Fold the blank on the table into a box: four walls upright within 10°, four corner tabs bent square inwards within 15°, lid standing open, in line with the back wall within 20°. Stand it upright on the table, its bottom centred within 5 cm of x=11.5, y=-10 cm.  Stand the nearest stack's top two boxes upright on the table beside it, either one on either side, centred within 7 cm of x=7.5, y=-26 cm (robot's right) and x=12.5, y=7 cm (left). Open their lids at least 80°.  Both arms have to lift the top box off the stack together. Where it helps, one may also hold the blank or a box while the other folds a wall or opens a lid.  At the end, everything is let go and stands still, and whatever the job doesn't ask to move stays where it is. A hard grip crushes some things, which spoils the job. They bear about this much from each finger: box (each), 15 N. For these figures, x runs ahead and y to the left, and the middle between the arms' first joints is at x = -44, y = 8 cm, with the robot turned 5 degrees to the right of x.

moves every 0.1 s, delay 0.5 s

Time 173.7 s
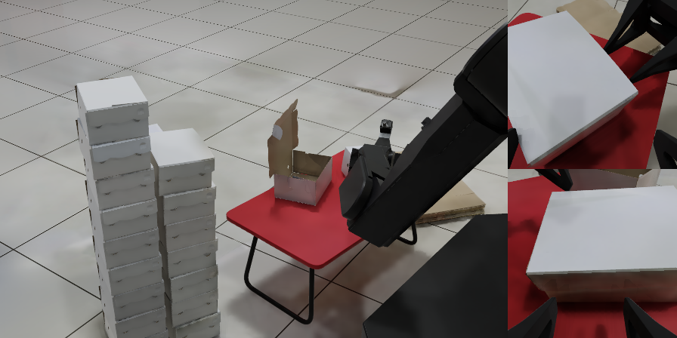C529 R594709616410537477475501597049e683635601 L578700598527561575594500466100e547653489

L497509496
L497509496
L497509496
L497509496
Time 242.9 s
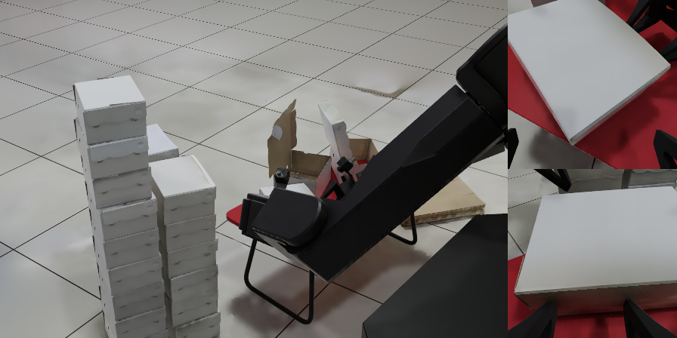C529 R536710566410538477476501597049e645653587 L515704547525562574595500468100e521637448

L498501505
L500502505
L503502506
L506502506
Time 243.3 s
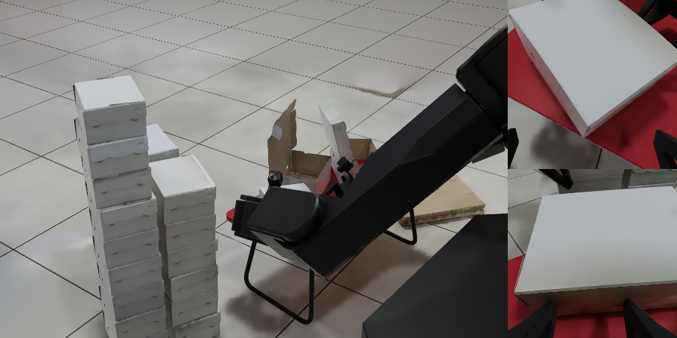C529 R536710566410538477476501597049e645653587 L511705546525562574595500468100e520636449

L506502506
L506501507
L505501506
L503500504
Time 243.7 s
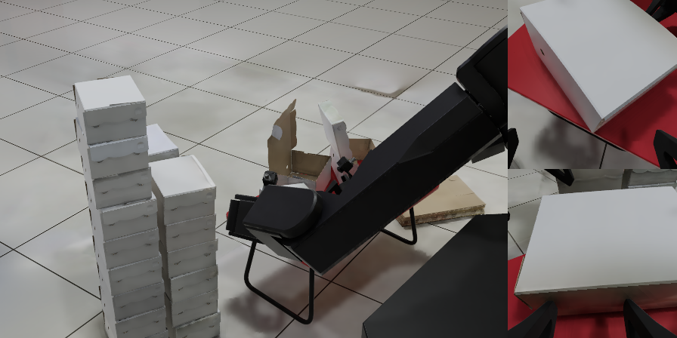C529 R536710566410538477476501597049e645653587 L509705545524562574595500469100e519635450

hold
hold
hold
L500485500
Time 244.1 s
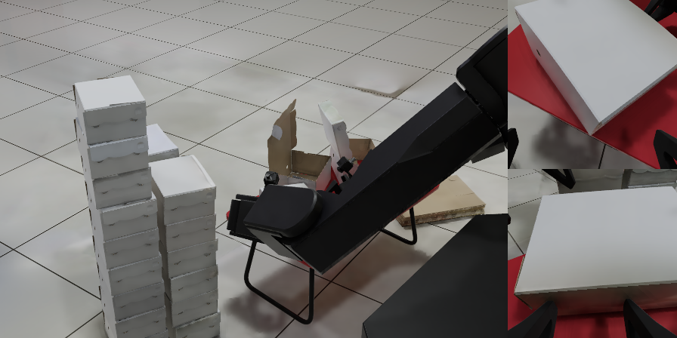C529 R536710566410538477476501597049e645653587 L510705546525562574595500468100e519635450

L500470500
L503456503503501500500
L498454499503500501500
L509468501502499502500
L521481505502498502500
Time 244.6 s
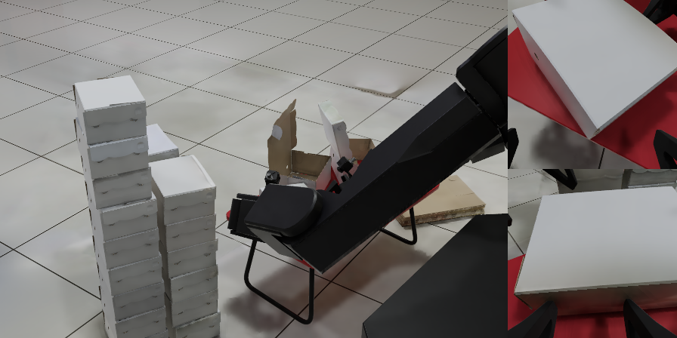C529 R536710566410538477476501597049e645653587 L510705547525563573595499468100e519635451

L534488508503499500500
L537497504502499499500
L525496503
L517501505502500498500
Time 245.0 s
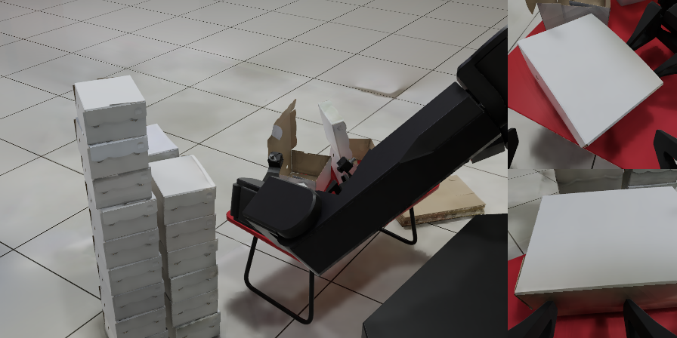C529 R536710566410537477476501597049e645653587 L512694548526564573595498468100e519634447

L510508505
L509511502
L505514498
L500514497
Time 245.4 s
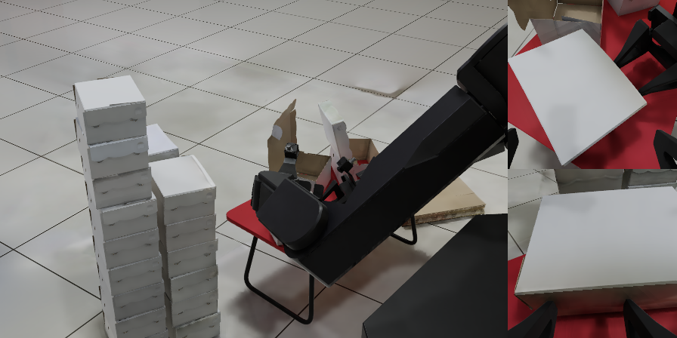C529 R536710566410537477476501597049e645653587 L520691551521564574596501471100e521636444

L501514497
L503513497e506508500
L505512497
L503511498
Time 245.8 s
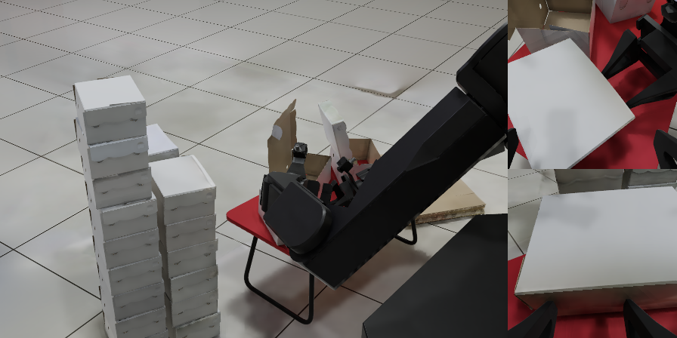C529 R536710566410537477476501597049e645653587 L525692553523562575596501471100e522638445

L499509498
L499506498
L500504498
L502502499
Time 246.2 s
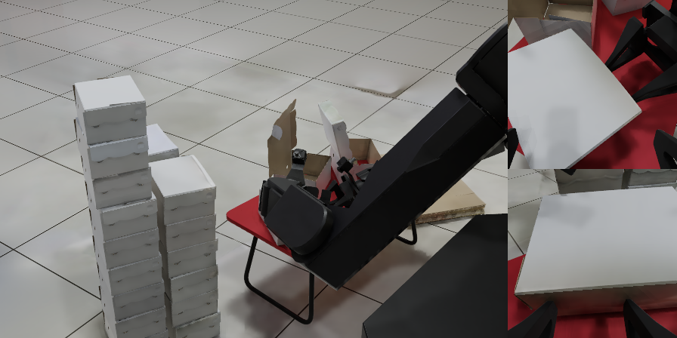C529 R536710566410537477476501597049e645653587 L524696553522563575596501471100e523639446

L502502499
L502502498
L501502498
L501502498
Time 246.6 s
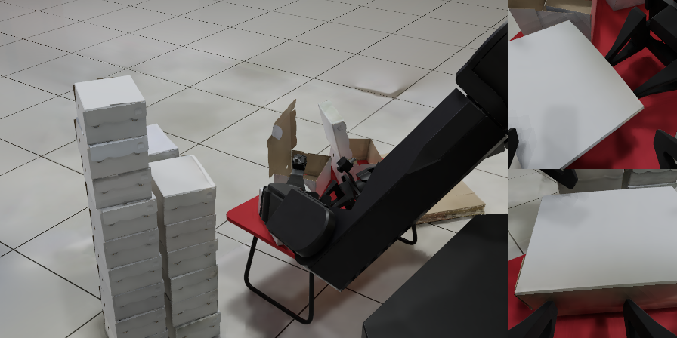C529 R536710566410537477476501597049e645653587 L524699553522563575596500471100e524641446

hold
hold
hold
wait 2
L500504500
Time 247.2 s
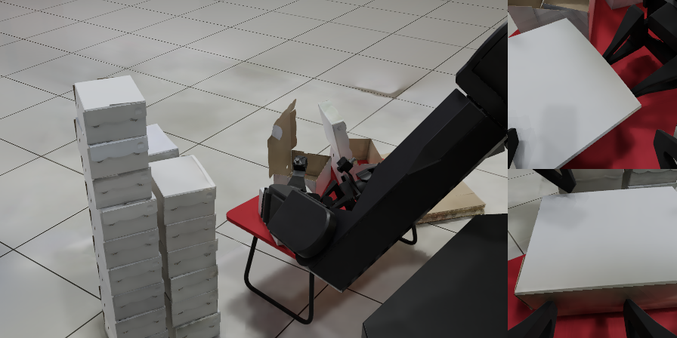C529 R536710566410537477476501597049e645653587 L525699552523563575596500471100e525641446

L500507500
L500509500
L502509500
L502509499
L502510499
L502510498
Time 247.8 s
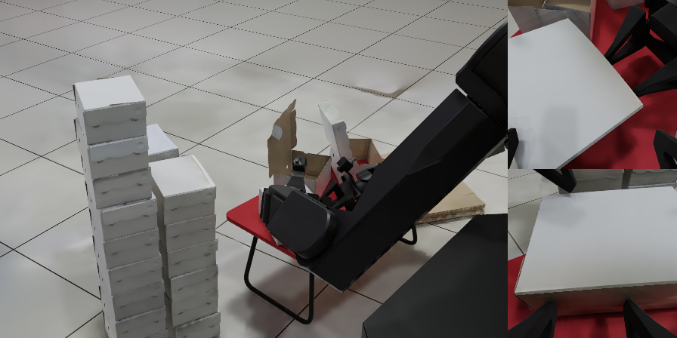C529 R536710566410537477476501597049e645653587 L524700552522562575596500472100e525641446

L502509498
L502509497
L502509497
L502509497
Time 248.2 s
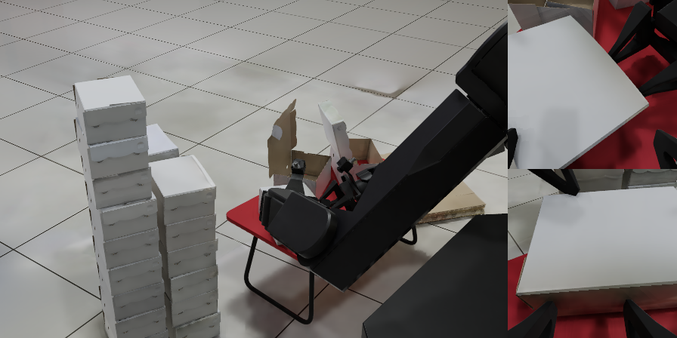C529 R536710566410538477476501597049e645653587 L524701553522561576596501472100e525642447

L502509497
L502509496
L502509496
L502509496
L502509496
L502509496
L502509496
L502509496
L502509496
R498500501500498500500 L502509496
R496499502500496500500 L502509496
R493497506501496501500 L502509496
R491495507501495501500 L502509496
R494497503501497500500 L502509496
R495498502 L502509496
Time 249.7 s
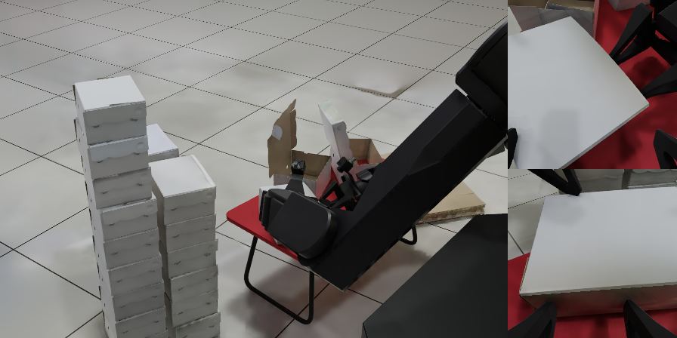C529 R536710566410537477475501597049e645652587 L524701554522560577596501472100e525642448

R497492499 L502508496
R497488499 L502508496
R497480499 L502507496
R498473498 L502506496
